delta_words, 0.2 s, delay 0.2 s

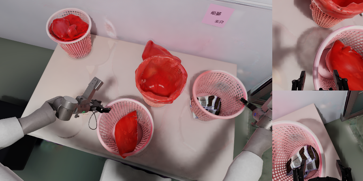R 590 955 332, 20 79 58, 81 19 -55, 70. L -167 951 320, 45 84 30, 77 -19 -61, 64. Camera 1256, 0 92 39, 100 0 0

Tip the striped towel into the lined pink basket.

R down 11 away 4 tipnear 1 ccw 1 close 10 L right 0 tipaway 0 open 1
